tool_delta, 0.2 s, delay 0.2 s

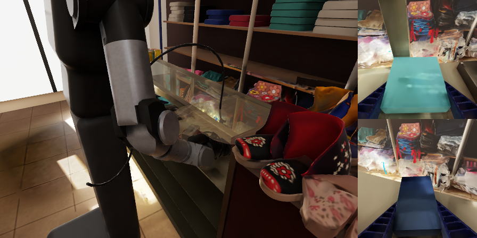R 216 530 727, 57 30 77, 81 0 -59, 61. L -96 530 1219, 85 31 43, 45 0 -89, 90. Camera 553, 0 49 87, 100 0 0

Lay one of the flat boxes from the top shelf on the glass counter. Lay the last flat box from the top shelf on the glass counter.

R504500500500500500459 L504502500500501500460
